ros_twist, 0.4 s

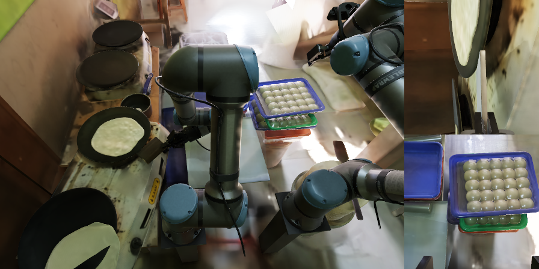R 371 -299 534, 45 -3 -89, 0 -100 4, 88. L 347 297 148, -26 94 -24, 6 -24 -97, 6. Camera -260 182 1013, 60 -6 -80, -10 -99 0

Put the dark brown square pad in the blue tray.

right_twist: {linear: {x: 0.000, y: 0.000, z: 0.000}, angular: {x: 0.00, y: 0.00, z: 0.00}}
right_gripper: {position: 0.088}
left_twist: {linear: {x: 0.005, y: -0.024, z: 0.048}, angular: {x: 0.09, y: 0.02, z: -0.02}}
left_gripper: {position: 0.000}
